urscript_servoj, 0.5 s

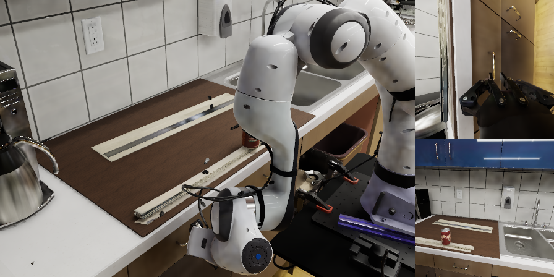R joints 53 48 9 -120 -91 120 59, 374 359 93, 75 -31 -59, -61 1 -79, 28. Camera -171 959 881, 56 -67 -50, -77 -64 0
servoj([0.9252, 0.8291, 0.1587, -2.0991, -1.5860, 2.1028, 1.0347])
rq_move(174)

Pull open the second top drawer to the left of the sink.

servoj([0.9191, 0.8852, 0.1266, -2.0546, -1.6302, 2.0952, 1.0672])
rq_move(173)
